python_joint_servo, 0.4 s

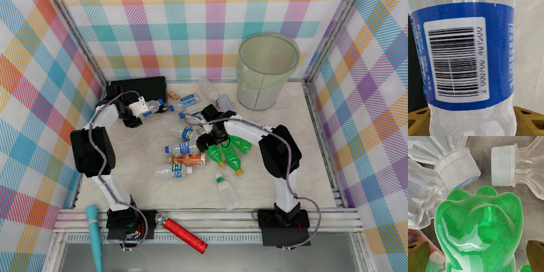R joints 39 115 84 -44 -8 7, 323 -12 54, 10 27 -96, 55 -82 -17, 79. L joints 8 108 80 -34 13 71, 457 334 94, 46 -16 -87, -82 -44 -36, 57. Camera -159 -1 970, 50 1 -87, 0 -100 -2
right.servo_j([0.682, 2.006, 1.471, -0.773, -0.147, 0.123])
right.gripper.move(0.079)
left.servo_j([0.142, 1.884, 1.391, -0.599, 0.230, 1.236])
left.gripper.move(0.057)

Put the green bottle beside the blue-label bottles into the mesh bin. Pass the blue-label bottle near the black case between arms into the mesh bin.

right.servo_j([0.686, 2.018, 1.460, -0.737, -0.148, 0.126])
right.gripper.move(0.065)
left.gripper.move(0.034)
